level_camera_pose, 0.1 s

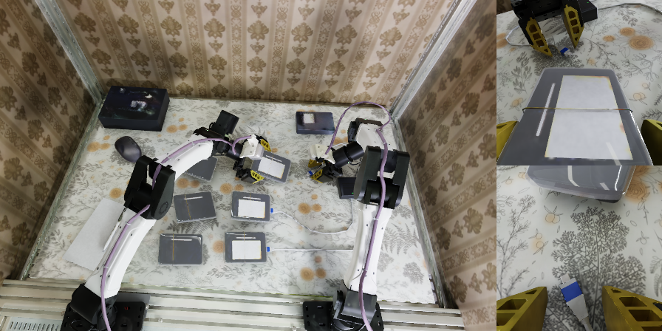R 230 871 524, -71 70 -6, -9 0 100, 41. L 63 835 529, 88 44 -18, -27 15 -95, 92. Camera 884, 1 85 53, 100 -1 0
R558718381429570494491500600041 L516709382588544482473515405092

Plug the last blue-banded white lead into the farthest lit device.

R558718381429570494491500600040 L516709382588544482473515405089
